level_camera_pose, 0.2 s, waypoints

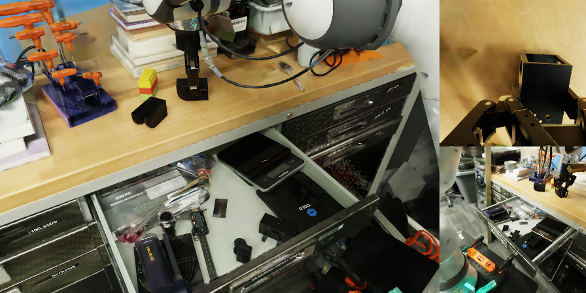R -70 468 799, -1 100 1, 11 1 -99, 45. Camera 842, 0 64 77, 100 0 0
R482617450499600501511501401045

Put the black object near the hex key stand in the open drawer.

R483604449500600500511500401005
